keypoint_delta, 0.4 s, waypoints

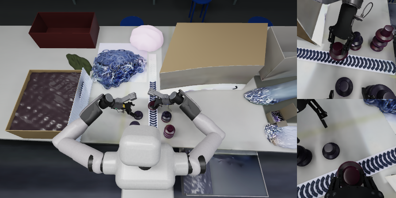R 22 1198 579, -56 80 22, 37 0 93, 42. L -116 1174 521, 59 80 13, 20 1 -98, 70. Camera 1326, -1 89 46, 100 1 0

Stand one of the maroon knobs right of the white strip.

R658539531505500519498500490 L668525488503500508492501505
